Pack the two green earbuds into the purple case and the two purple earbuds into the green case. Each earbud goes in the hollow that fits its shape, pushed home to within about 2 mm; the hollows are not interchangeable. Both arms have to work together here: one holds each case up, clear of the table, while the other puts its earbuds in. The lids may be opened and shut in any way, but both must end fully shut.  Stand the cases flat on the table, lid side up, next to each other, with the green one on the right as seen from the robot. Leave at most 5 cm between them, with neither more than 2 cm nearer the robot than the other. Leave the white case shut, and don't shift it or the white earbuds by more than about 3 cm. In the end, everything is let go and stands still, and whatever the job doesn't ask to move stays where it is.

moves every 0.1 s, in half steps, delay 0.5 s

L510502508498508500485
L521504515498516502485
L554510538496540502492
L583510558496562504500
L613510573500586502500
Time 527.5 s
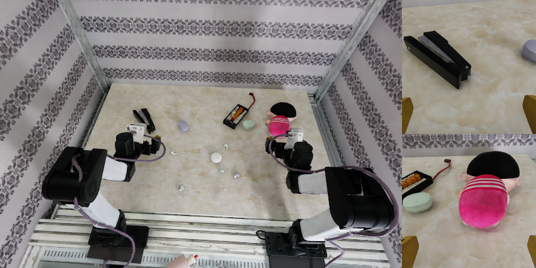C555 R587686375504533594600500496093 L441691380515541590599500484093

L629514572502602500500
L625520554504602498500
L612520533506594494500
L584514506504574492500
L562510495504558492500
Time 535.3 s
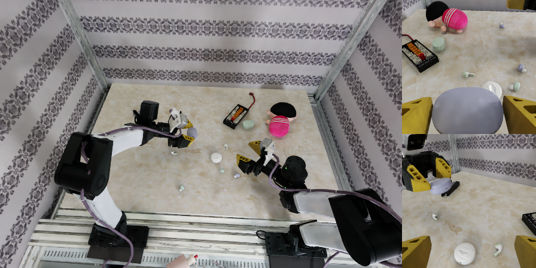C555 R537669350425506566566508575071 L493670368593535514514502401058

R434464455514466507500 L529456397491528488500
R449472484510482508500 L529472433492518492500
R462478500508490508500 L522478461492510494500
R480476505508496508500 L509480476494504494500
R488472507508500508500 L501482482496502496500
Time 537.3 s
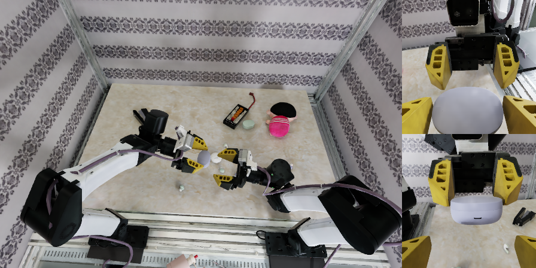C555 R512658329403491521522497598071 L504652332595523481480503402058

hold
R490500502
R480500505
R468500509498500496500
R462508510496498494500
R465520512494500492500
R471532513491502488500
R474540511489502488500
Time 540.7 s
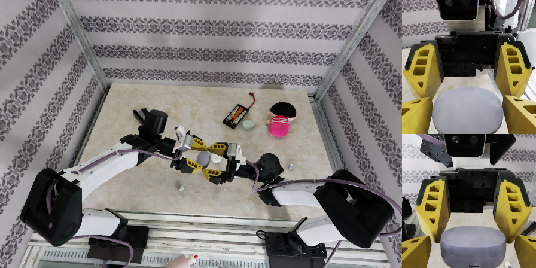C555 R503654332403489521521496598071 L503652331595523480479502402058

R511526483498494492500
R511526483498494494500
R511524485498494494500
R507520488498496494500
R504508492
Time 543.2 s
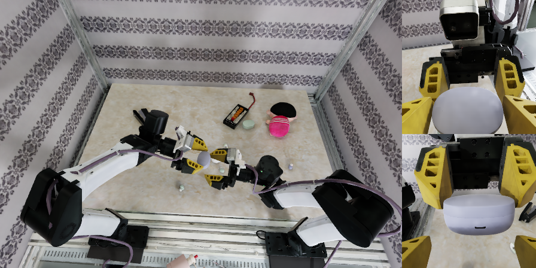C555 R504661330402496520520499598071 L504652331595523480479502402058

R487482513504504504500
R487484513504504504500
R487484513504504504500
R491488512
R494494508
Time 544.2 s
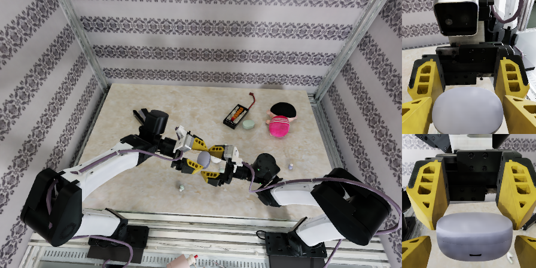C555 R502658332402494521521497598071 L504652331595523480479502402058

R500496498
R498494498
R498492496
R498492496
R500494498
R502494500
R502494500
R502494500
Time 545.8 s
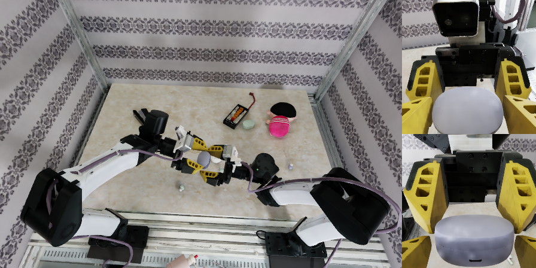C555 R501658332403494521522497598071 L504652331595523480479502402058

R502502502500500500494
R502502502500500500488
R502502500500500500488
R500502498500498500488
R500502498500498500489
R500502498500498500494
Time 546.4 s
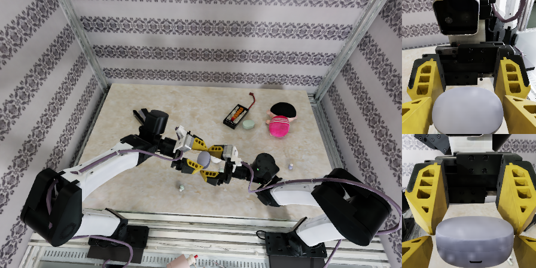C555 R501657332403494521522497598067 L504652331595523480479502402058

R500502498500498500494 L502500500502500508500
R500502498500498500494 L502498500505500516500
R500500498500498500504 L502498500508498534500
L502498498510498548500
R498508496 L502502496513496557500
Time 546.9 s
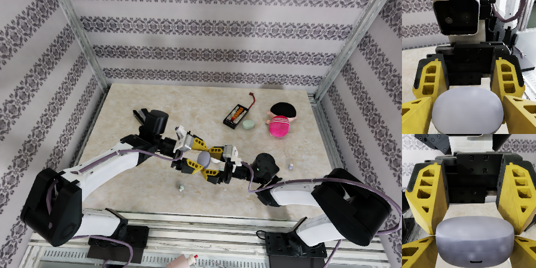C555 R501657332403494521522497598057 L504652331595523480479502402058

R498512496 L500508494513496561500
R496514494 L498510490513496563500
R496514494 L498512490513498563500
R496514494 L498512490513498563500
R496514494 L496512490513498563500
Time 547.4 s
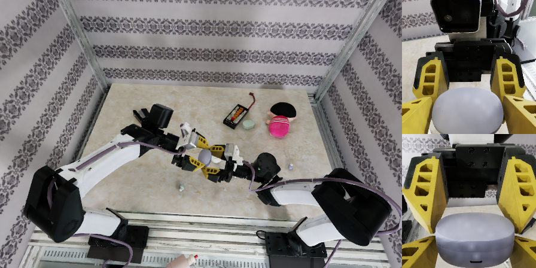C555 R502656333403491523523495597058 L505650332590540481478503402058

R496514492 L496512490513498561500
R496514492 L496514490513500561500
R496514492 L496514490511500560500
R496510492 L496512490511500556500
R496508492 L495510488510500544500
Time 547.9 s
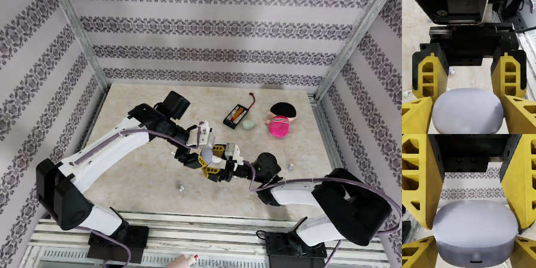C555 R502656333403491523524495597058 L507649332571569487479503402058

R496506492 L493506488507500532500
R496504492 L493504488505502520500
R498502496 L494504492503502512500
L496504492502504508500
L496504494500504506500
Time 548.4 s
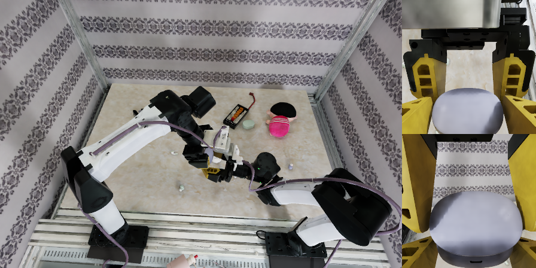C555 R502657334403493523524497597058 L508649332542591493479503402058

L496504494500504506500
L496504494500504506500
L496502494
L498500494
L498500496
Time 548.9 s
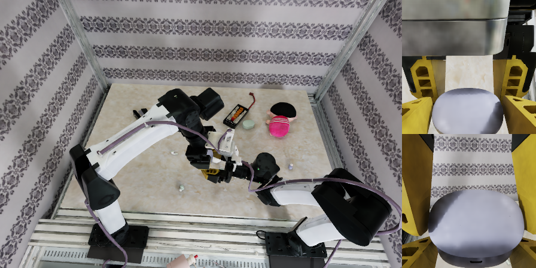C555 R502657333403493523523497597058 L508650331534594495480503402058

L498500496
L498500496
L498500496
hold
hold
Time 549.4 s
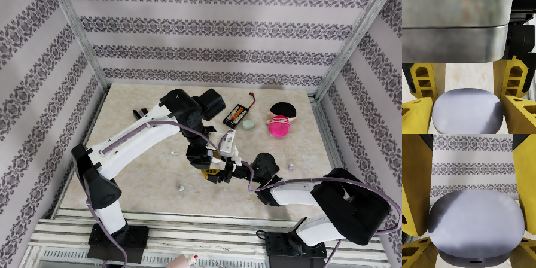C555 R501658333403494522523497597058 L508650331532595496480503402058

hold
L496498498500502498514
L494498498500502494513
R502496504 L480494505493498474507
R504496510500508502500 L462490510488494455500
R505496512500508502500 L455478516487492441500
R504496510500508502500 L467462524491492432500
R505496512500508502500 L491462516495496442500
R504496510500508502500 L503474512496498454500
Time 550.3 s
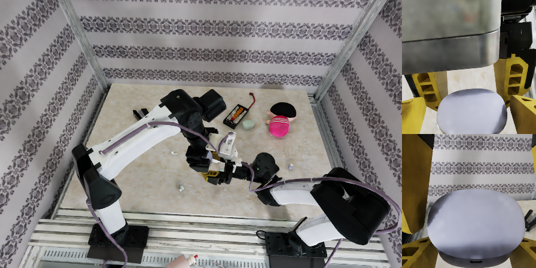C555 R501658331402494518519497598058 L508651329532594492473501404071

R502496508500506502500 L508482510497498470500
R502498506 L506484510497494478500
L504484510499492484500
L500488510499490488500
L496490510500490492500
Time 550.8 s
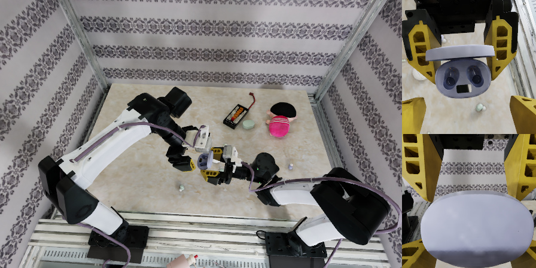C555 R501658331402494519519497598058 L498650331555582487476501403071

L496490510500488492500
L496490510498490494500
L498494506498492496500
L500498504496494498500
hold
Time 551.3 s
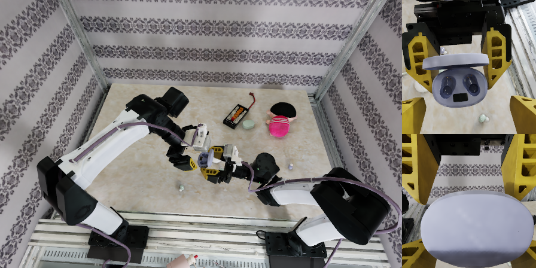C555 R501657332403493521522496598058 L500649331562577484473502404071

hold
hold
hold
R500498502 L486506503500494504495
R500496506 L474510505502488508495
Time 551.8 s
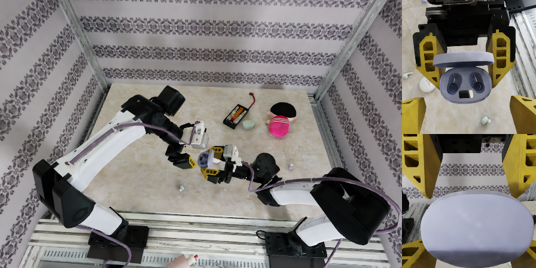C555 R501657332403493521522496598058 L499647332565575487477503403071

R499486518 L439522515503470518494
R497478528 L409530526507456528494
R498462544 L384550537510436534494
R497450556 L372564544512424537494
R497452554 L424604540515412517494
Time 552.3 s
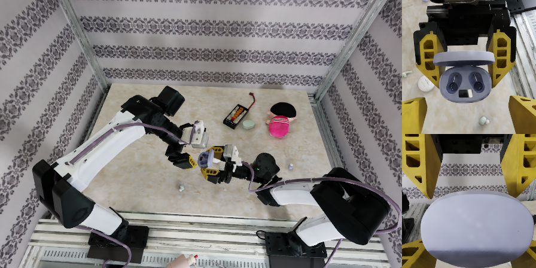C555 R501657332403493521522496598058 L498648332565575487479501402068

R496458548498494496500 L478630541520402495494
R498470536496494494500 L540638542527398479494
R497476532494494494500 L583612560537396468494
R497484522494494494500 L618574579544396462494
R499488516494494496500 L632550588548396456494
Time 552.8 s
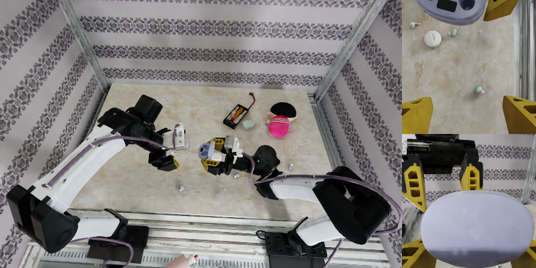C555 R502652339403491524524495597058 L480656334556583508512501401057

R498492510496494496500 L632532586546402454494
R498494508496494496500 L626520578544408454494
R496492506498494498500 L611504569542418456494
R496492506 L607492561538430458494
R496492506 L599480556536440460495
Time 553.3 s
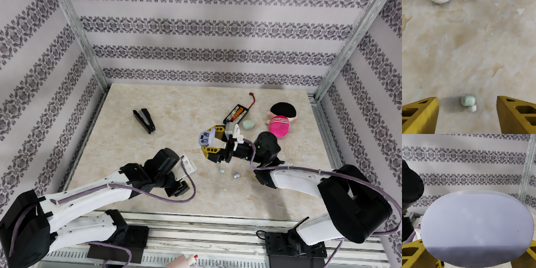C555 R502646346403491524524495597058 L488690329545582536555507417047

R496490506 L584484544532448466500
R498492506 L556488533527460477500
L537490526523468485500
R500504502 L517488521520476491500
R498504500 L511486520518482495500
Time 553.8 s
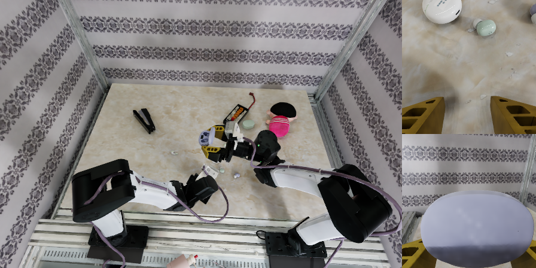C555 R502646346403492523523496597058 L511704335534568565586506449036

L507488516516486497500
L507488514516490499500
L509490512516490501500
L509490512516492501500
L504492510514492501500
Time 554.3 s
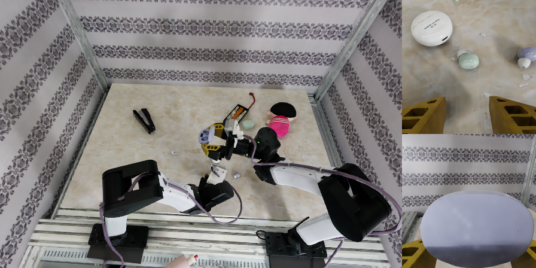C555 R502645347403492521521496598058 L518705337530561573592500462035

L498490510510492502500
L496492510508494502500
L498494506504496502500
L496500502
L496504500
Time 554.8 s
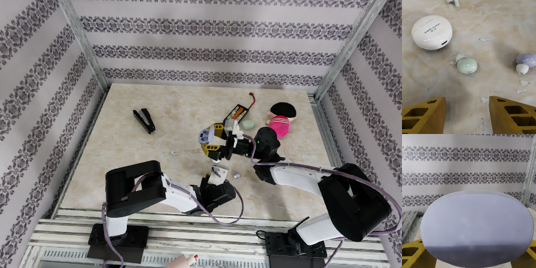C555 R502645347402493521521497598058 L519705338529559576593500464035

L498504498
L498504498
L498504498
L498504498
L498504498
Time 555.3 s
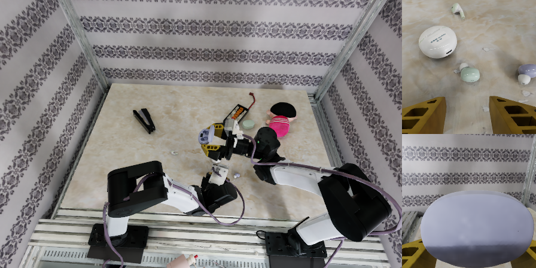C555 R502645347402493521521497598058 L519703339527555579594501467035

L498504498
L498504498
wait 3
L506508510
L511516522
L515520529500498498500
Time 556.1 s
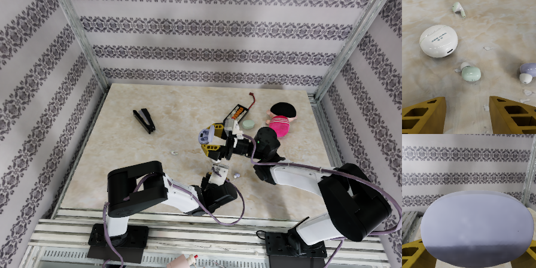C555 R502645347402493521521497598058 L519703339526555579594502467035

L517514531
L518506533
L517498529502500494500
L515502527
L511502520
L511504520
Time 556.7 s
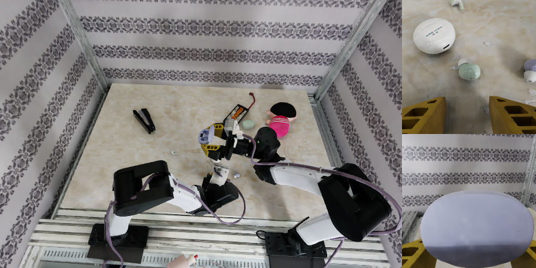C555 R502645347402493521521497598058 L520707340524557579595504468035

L509506522
L509508524
L505508518
L501508512
L498508508
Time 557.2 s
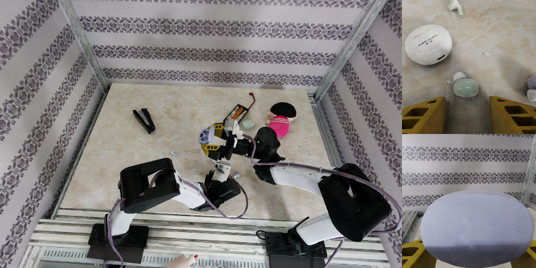C555 R502645347402493521521497598058 L522707344524556579595502470035

L498508508
L498508508
L498508508
L498508506
L496508502
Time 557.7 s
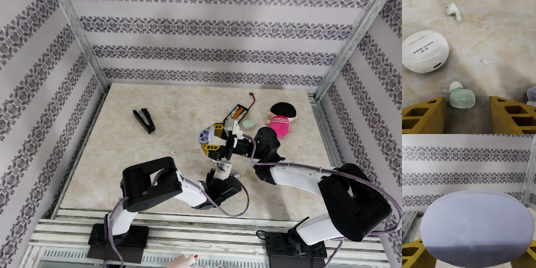C555 R502645347402493521521497598058 L524707346525555580595501470035

L496508500
L496508498
L496506498
L496506496
L494506498
L496506496
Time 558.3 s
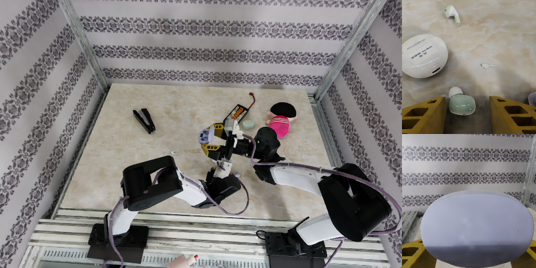C555 R502645347402493521521497598058 L524707347526555580595501469035

L496506496
L496506498
L494506498
L496506498
L496506498
L496506498
L492508496498498502495
L486508497498498502495
L486508497500498502495
L486508497500498504495
L488508497498498504495
L490508496498500504495
L490508496498500504495
L490508496498500504495
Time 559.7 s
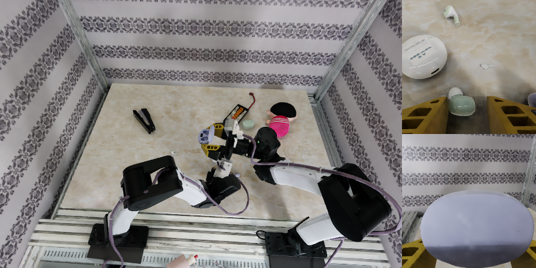C555 R502645347402493521521496598058 L524707347526555580595501469030

L490508496498500504495
L490508494498500504495
L490508494498500504495
L490508496498500504495
L490496494498500504495
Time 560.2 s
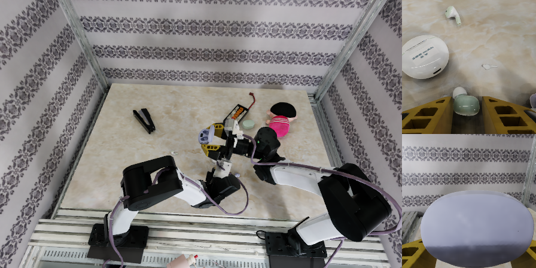C555 R502645347402493521521496598058 L524707347526554580595501469022

L490484494498500504508
L484464495
L478446493
L460440494498500500500
L452436496498498496500
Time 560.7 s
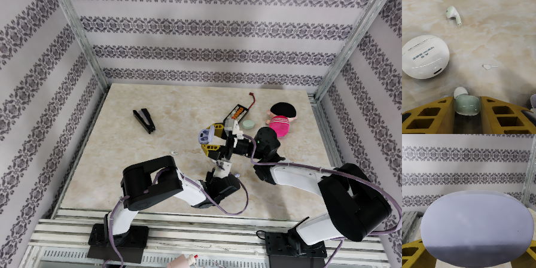C555 R502645347402493521521496598058 L524707348526554580595501469020

L424420498497498488500
L406404496495498484500
L393388491489500480500
L395380491483500477500
L405374482467500478500
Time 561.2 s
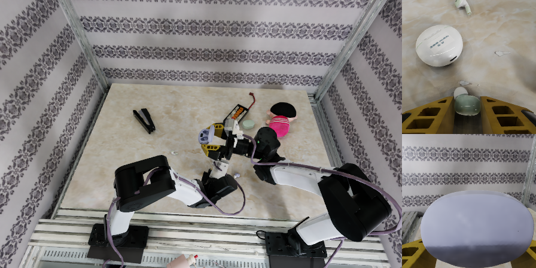C555 R502645347402493521521496598058 L517707345522560577595506468020

L405378472453502480500
L428372457433502477500
L452356448419502472500
R503502486498490502500 L489346434406498464500
R505504472498480504500 L510346419396494459500
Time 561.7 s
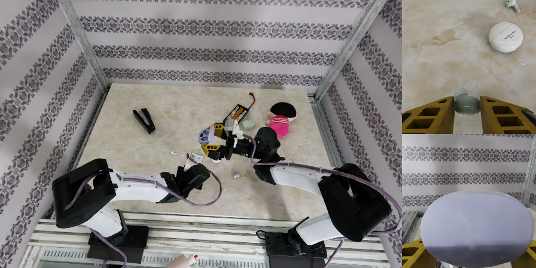C555 R502645347402493521521496598058 L494694344523567570596498471020

R511514439498458506500 L538358408390488455500
R522526415496442506500 L554364401386480451500
R526534413496444502500 L568366403394476451500
R526532419496452498500 L578362408402472448500
R519518441498468498500 L581392430430478461500
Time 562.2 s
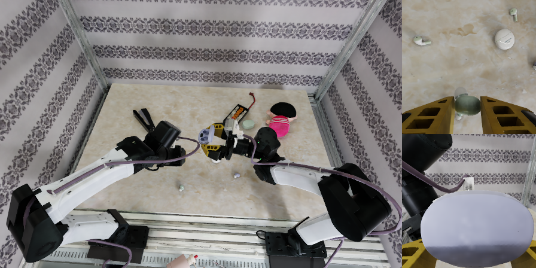C555 R501645346402492519520496598058 L481667343532586539595472484020

R514512463498482498500 L580420454455484474500
R511518479494492496500 L571454473477492485500
R510522490492496494500 L563472483489494488500
R508524494490500494500 L548478494497494488500
R506522498488502495500 L542478500505496486500
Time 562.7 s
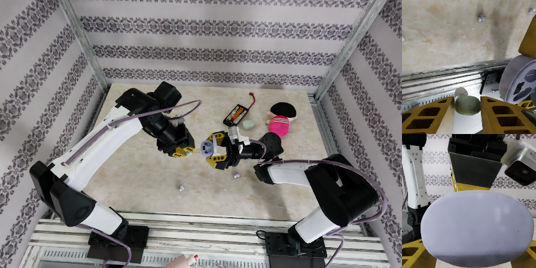C555 R504647336401488491492496600058 L492646334554583489583449522020

R504518498490502496500 L536476504507498486500
R502512498492500496500 L534474506511500483500
R500506500 L532470507511502483500
R498504500 L530468507513502483500
R498504500 L530468507513502483500
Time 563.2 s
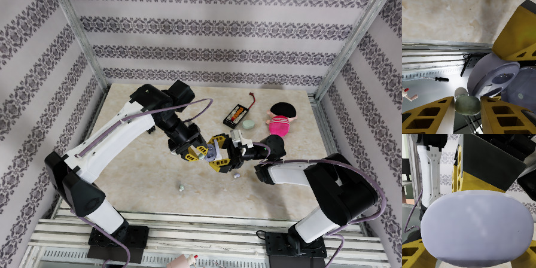C555 R505647332402488485486494599058 L501644329557579478580453536020

L530468507513502483500
L528468509513502483500
L527468511513502483500
L525470511513502483500
L523470511513502483500
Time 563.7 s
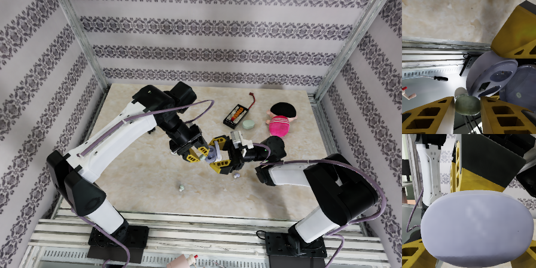C555 R505648332402489486486497599058 L502645329556579477580454538020

L521472513513502483500
R498498496 L521472511513502485500
R498498496 L519472511513502485500
R498498496 L511472512513502485500
R496498496 L502474510513502485500
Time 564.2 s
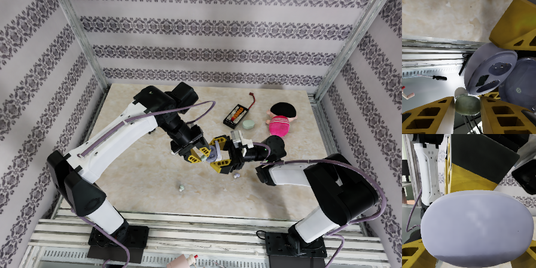C555 R506649333401489487487498599058 L503645328557579477580454539020

R496498494 L496472508513502485500
R496498494 L488472507513502485500
R498496494 L484472507510502490500
R500496498 L476476497
R502496502 L478484495
R502496502 L482490495
